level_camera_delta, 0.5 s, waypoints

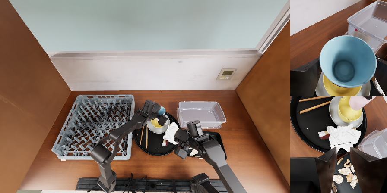R 188 703 273, -22 83 50, 54 -32 78, 22. L 82 737 472, 58 58 57, 70 0 -72, 73. Camera 899, -2 77 64, 100 3 0

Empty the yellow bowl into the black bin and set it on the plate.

R500500500500500500501 L499532499500500500494
